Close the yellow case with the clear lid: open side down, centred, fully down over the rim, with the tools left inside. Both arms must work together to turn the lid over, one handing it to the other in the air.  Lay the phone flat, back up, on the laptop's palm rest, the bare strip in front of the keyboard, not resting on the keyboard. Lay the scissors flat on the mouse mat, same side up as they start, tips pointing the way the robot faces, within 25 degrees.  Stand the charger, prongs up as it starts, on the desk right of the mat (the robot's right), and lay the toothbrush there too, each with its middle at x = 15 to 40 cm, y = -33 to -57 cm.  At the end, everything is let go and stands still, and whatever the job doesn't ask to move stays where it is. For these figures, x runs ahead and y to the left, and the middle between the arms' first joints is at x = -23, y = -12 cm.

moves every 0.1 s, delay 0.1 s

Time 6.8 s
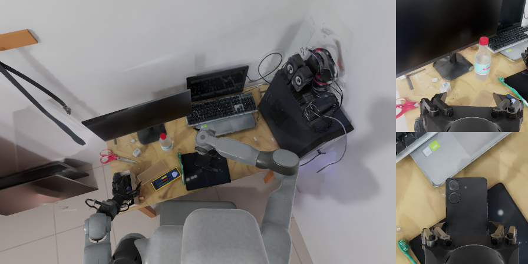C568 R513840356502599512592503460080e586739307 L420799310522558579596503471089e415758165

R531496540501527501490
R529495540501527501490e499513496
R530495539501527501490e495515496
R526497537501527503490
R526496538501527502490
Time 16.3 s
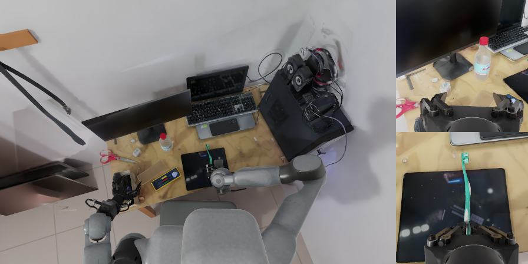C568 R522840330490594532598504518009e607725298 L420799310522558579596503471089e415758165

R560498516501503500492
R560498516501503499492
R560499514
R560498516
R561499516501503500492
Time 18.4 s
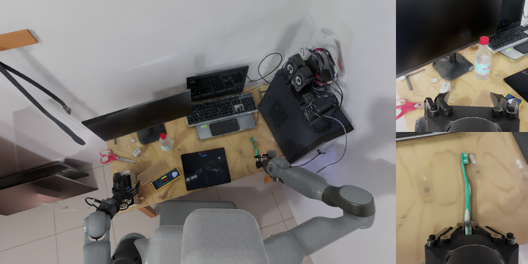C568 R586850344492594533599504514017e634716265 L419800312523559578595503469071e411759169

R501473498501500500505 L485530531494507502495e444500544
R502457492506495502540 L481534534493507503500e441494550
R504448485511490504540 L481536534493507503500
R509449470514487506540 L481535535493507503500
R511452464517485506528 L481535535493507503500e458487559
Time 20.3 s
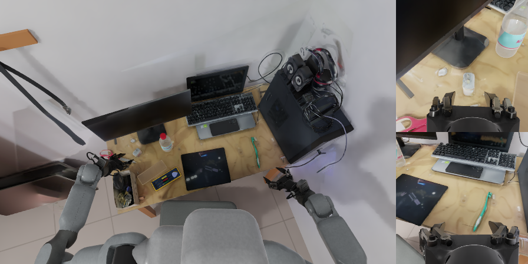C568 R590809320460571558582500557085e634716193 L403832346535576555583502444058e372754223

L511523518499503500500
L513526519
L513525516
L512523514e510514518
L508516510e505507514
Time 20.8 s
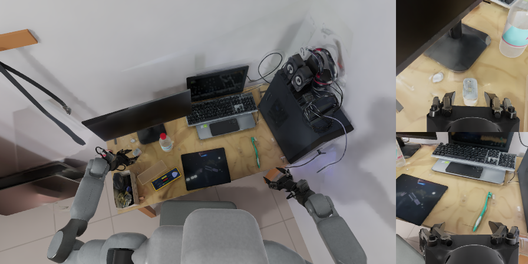C568 R590809320460571558582500557085e634716193 L409843355536577553581502441058e376762232

L505510506
L502504503500501499460
L501501501500501499460
L500501500500500500460
L501501500500500500472
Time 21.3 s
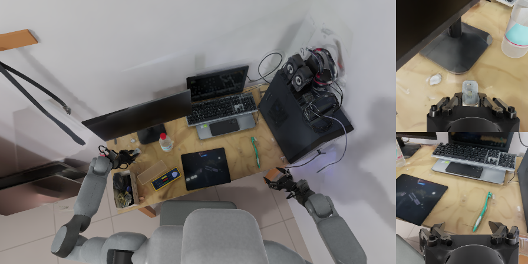C568 R590809320460571558582500557085e634716193 L410847358537576553581502441027e378764236

L501500500500500500473
L502500499500500500473
L500488497
L498475495
L495469497
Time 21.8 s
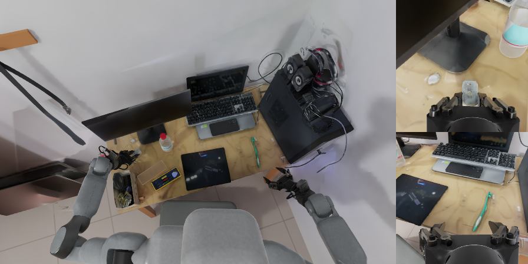C568 R590809320460571558582500557085e634716193 L411845356537577552581501441028e377763235

L497470498
L500483498
L501493500e496493500
hold
hold
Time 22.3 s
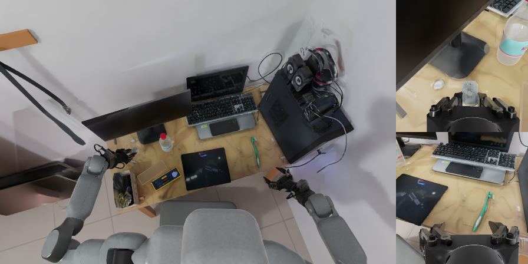C568 R590809320460571558582500557085e634716193 L409836355537576553581501441028e373757233

L500498501
L500498501
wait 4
L512499496499504501490
L525499492499508501490
L542498487498512501490
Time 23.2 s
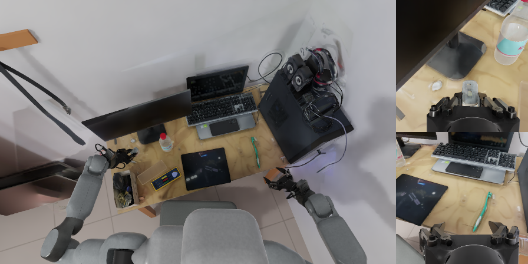C568 R590809320460571558582500557085e634716193 L412835355538577551578502438028e373757234

L551499484498514502490
L557497485499513501490
L559498485498512501490
L560499487498511500490e507509516
L560499490500510500490e509511517
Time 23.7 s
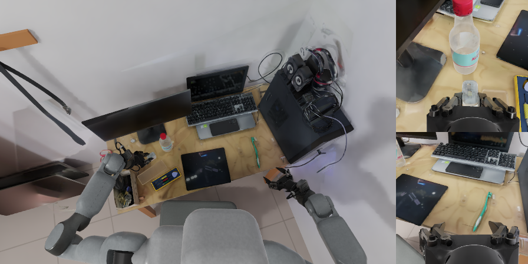C568 R590809320460571558582500557085e634716193 L438834348546580539563502422028e375759239

L559501491500508500490
L561500492500506499490
L559500495500504499490
L559501495500504499490
L556502494500505500490
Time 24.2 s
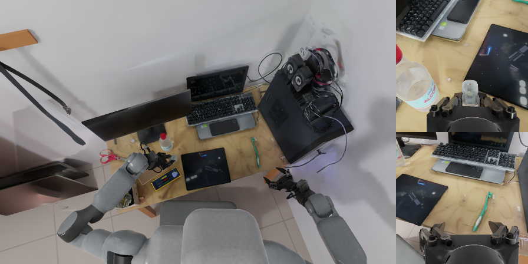C568 R590809320460571558582500557085e634716193 L469834344551579534555501416028e381764250

L555503494500505500490
L557503494501504500490
L558503494500504500490
L558503493500505500490
L555503496501504500490
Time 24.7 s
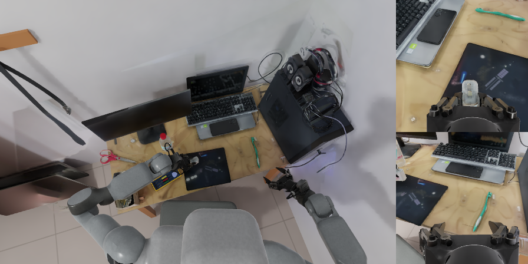C568 R590809320460571558582500557085e634716193 L498835342554578532549501413028e387760272

L555504495500504500490
L555504496500504500490
L555503497501503500490
L555504496500503500490
L555504496500504499490
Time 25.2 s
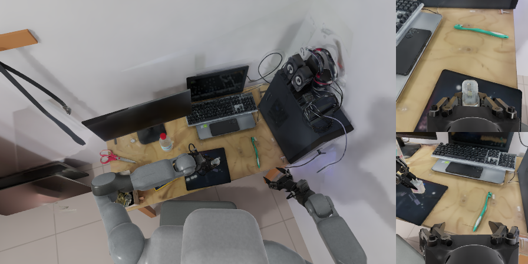C568 R590809320460571558582500557085e634716193 L528836340557577529544502410028e405762289

L554505499501503500490
L545511499500502500490e540501519
L538513499
L525518504
L524519502
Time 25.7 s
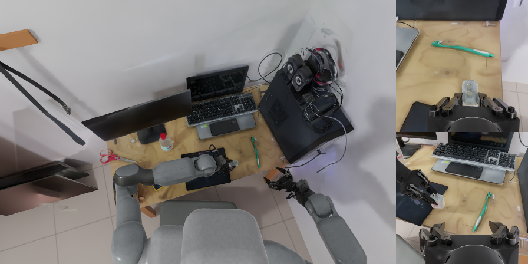C568 R590809320460571558582500557085e634716193 L552839339559576527540501408028e425764298

L520521501e525494511
L517521501e523490513
L507513504
L501506502
L499502501
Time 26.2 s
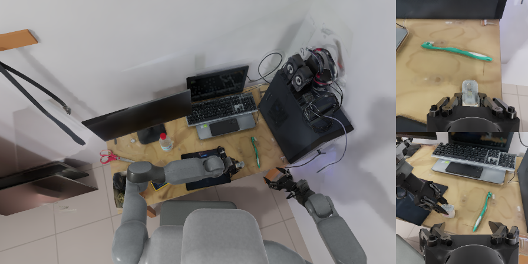C568 R590809320460571558582500557085e634716193 L561846339559576527540501408028e435763302

L499502500
L499502500
L499502500
L499502500
L499502500
L499502500500501500540
L499502500500501500540
L499500500500500500540
L501498499500500500523
L501498499500500500509
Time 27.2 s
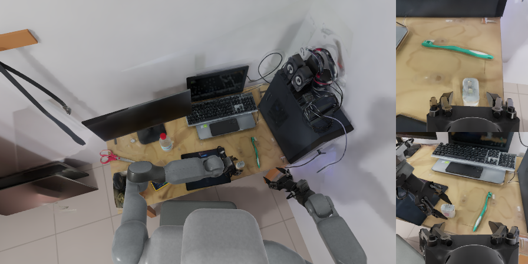C568 R590809320460571558582500557085e634716193 L560847339558577527540501408069e435763302

L501498500
hold
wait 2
L493490496
L485481493
L474472492501504499500
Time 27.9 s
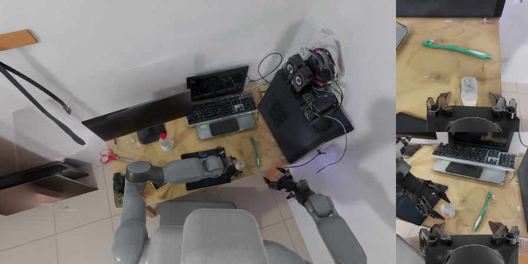C568 R590809320460571558582500557085e634716193 L558845338558577526540501408074e432761302

L466467489501507499500e459463511
L454477491501515500500e457449514
L450488491501523501500
L441499497500524502500
L443499498500524501500
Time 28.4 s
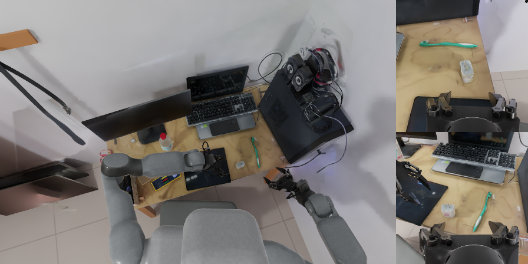C568 R590809320460571558582500557085e634716193 L538834333564576510514501401074e413744306

L441502501501522502500
L441502501500520502500
L442501500499514503500e476488488
L442501502500509504500e474493484
L445499499499503504500
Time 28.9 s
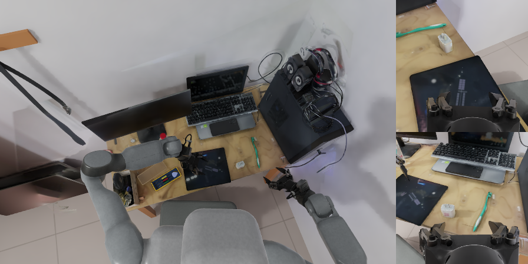C568 R590809320460571558582500557085e634716193 L508833331561578486478499403074e399730302

L445499499499499506500
L445499496499493507500
L446499495499488508500e465494466
L446498493499483509500e463497460
L449497494499480508500
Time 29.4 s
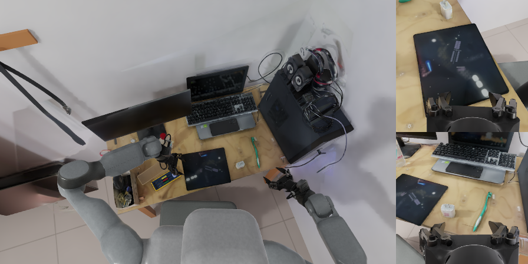C568 R590809320460571558582500557085e634716193 L479833331552585491490496401074e383725289

L450496493499479508500
L448496494500478509500
L448496494500478509500
L449496494499478509500
L450496495499478509500
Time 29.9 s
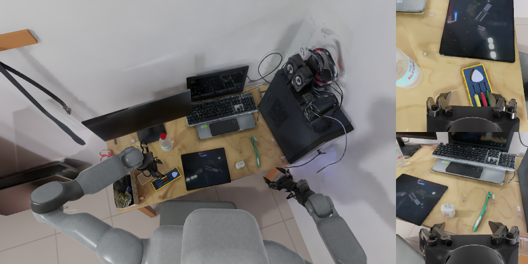C568 R590809320460571558582500557085e634716193 L450832328536593509532496405074e369721269

L451497496500479509500
L462498497500484507500
L469499496499488506500
L483499498500494504500
L494500498
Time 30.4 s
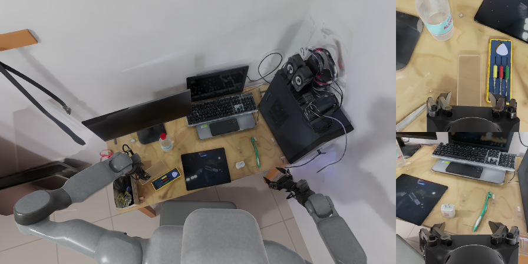C568 R590809320460571558582500557085e634716193 L430831327520596517560501420074e365712261

hold
hold
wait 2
L503511502500500500495
L506521503500501500495
L507531504
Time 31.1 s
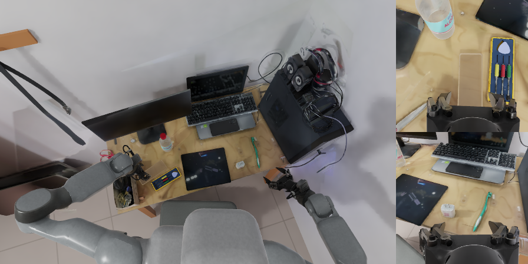C568 R590809320460571558582500557085e634716193 L430833327520596518560502420072e366711264

L507537505
L506534505e515506531
L504528504e515503527
L500518503
L499511501
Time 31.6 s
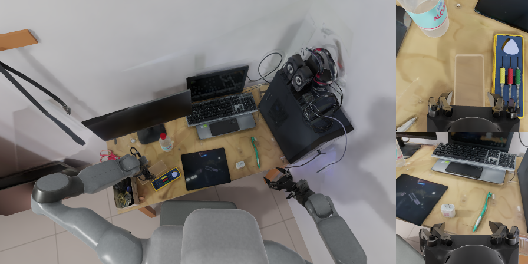C568 R590809320460571558582500557085e634716193 L434848329520596517559502419070e373714277

L499505501500500500460
L500502501500500500460e503497504
L500501500500500500460e502497504
L499501500500500500460
L499501500500500500460
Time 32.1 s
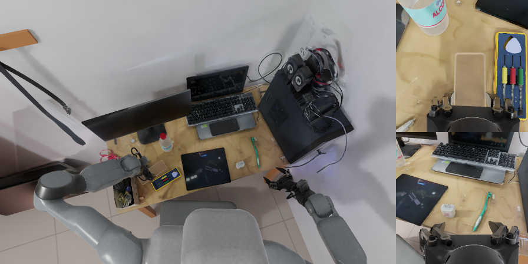C568 R590809320460571558582500557085e634716193 L434850329520596517559502419061e374714279

L499491500
L499482500
L501478501
L502479500
L502487499e500488500
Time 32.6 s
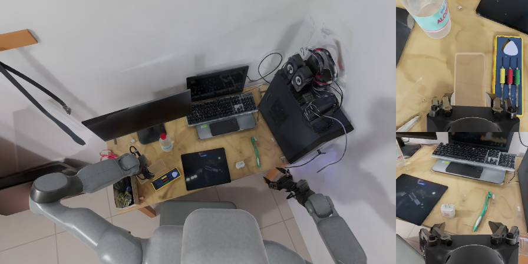C568 R590809320460571558582500557085e634716193 L434844329519597517559502419061e372711276

L502495499e502491504
L500500499
hold
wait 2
R487499501501497501500 L510493500500505497490
R474498501502494503500 L518487500501510495490
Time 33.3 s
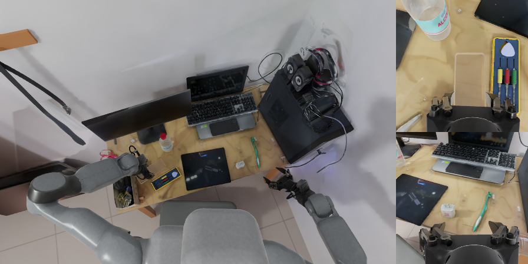C568 R589809321459570558582500557085e634716194 L435841329521596517558502418061e373708276

R456498501503489505500 L527480501502516493490
R445499500503486506500 L534476498502520491490e505485507
R440499500503485506500 L536473499503520491490
R439499500503485506500 L535473498502520492490
R439499500503485506500 L536474498502521491490
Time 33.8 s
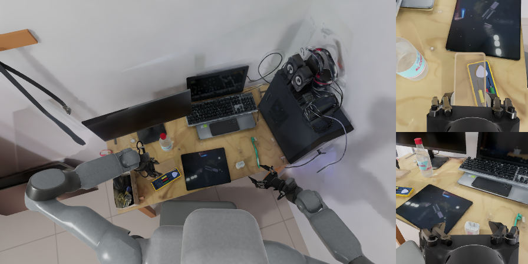C568 R566807322442562553569503572085e638715206 L451830329539591510529498404061e374703279

R439499499503485506500 L535474500503521491490
R440499499503485506500 L533474502503520491490e505500508
R441500499503485506500 L534473502503519491490e506502509
R440500499504485506500 L527480502502514493490
R440500499503484506500 L520485502502511495490
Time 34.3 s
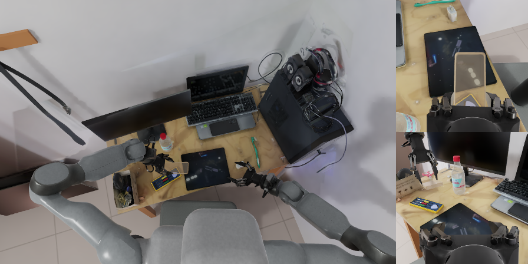C568 R537805323424550541549503587085e641714232 L469817327555583496492500400061e378700283

R440501498503484506500 L509493502501506498490
R440500499504485506500 L502498502
R441500498503485506500
R442500498503485505500
R453500499503488504500
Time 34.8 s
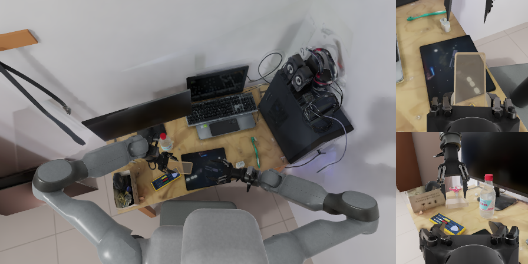C568 R508804323411539523525501597085e635716264 L473814328557582493485502401061e380700286

R464500498502491504500
R482501498501495502500
R493501498
hold
hold
